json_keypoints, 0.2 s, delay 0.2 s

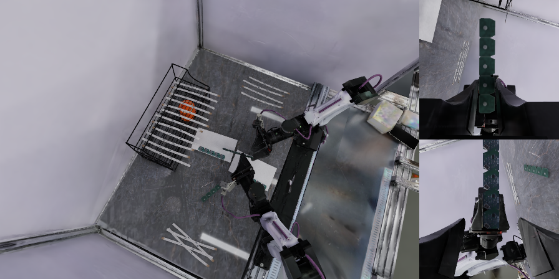R 232 -10 185, 70 68 -21, -26 -3 -96, 80. L 265 22 175, 74 -63 -21, 28 0 96, 23. Camera 305 291 1142, 12 -28 -95, -91 -42 1
{"right": {"points": [147.9, -91.9, 211.0, 245.0, -8.4, 233.5, 218.5, -11.6, 136.9]}, "left": {"points": [175.6, 98.0, 201.0, 270.7, 21.9, 195.9, 258.8, 22.0, 154.6]}}

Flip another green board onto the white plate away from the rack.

{"right": {"points": [148.8, -87.3, 212.4, 248.0, -6.3, 236.1, 221.6, -8.4, 138.7]}, "left": {"points": [175.8, 98.1, 201.3, 267.5, 21.9, 185.0, 262.0, 21.9, 165.8]}}
